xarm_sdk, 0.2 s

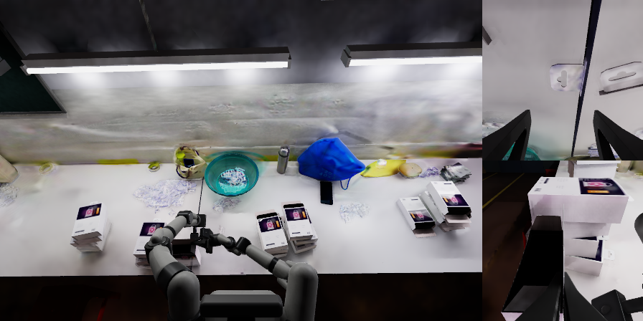R 342 245 179, -3 98 -20, 100 3 0, 2. L 516 258 50, 37 -2 -93, 2 100 -1, 54. Camera -90 -18 1289, 65 2 -76, 0 -100 -3
right.set_servo_cartesian([342.2, 245.2, 178.8, -180.0, -78.4, 91.7])
right.set_gripper_position(18)
left.set_servo_cartesian([516.1, 257.9, 49.5, -179.5, 21.5, 178.9])
left.set_gripper_position(506)

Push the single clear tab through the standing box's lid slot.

right.set_servo_cartesian([341.2, 244.2, 175.7, -179.4, -77.6, 91.3])
right.set_gripper_position(0)
left.set_servo_cartesian([511.9, 259.5, 36.7, -179.5, 21.5, 178.9])
left.set_gripper_position(453)
